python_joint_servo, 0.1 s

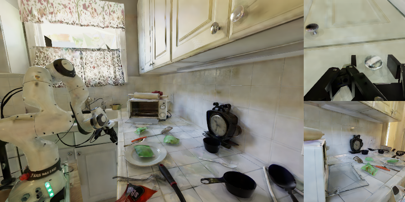R joints -94 -30 131 -151 -14 190 81, 427 257 -132, 43 -3 -90, 33 94 12, 54. Camera 130 -728 368, 55 82 -15, 83 -56 -2
arm.servo_j([-1.639, -0.529, 2.294, -2.639, -0.239, 3.319, 1.411])
arm.gripper.move(0.054)

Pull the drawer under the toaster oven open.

arm.servo_j([-1.652, -0.569, 2.312, -2.627, -0.235, 3.357, 1.432])
arm.gripper.move(0.014)
